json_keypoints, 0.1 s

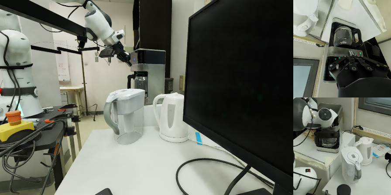R 565 55 270, 63 31 -71, -43 90 2, 0. Camera 364 -817 221, 34 92 -19, 94 -34 0
{"arm": {"points": [489.0, 17.6, 354.9, 569.0, 45.8, 269.4, 560.5, 63.9, 269.7]}}

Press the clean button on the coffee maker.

{"arm": {"points": [506.3, 19.3, 351.6, 587.3, 46.3, 266.7, 578.6, 64.7, 266.6]}}
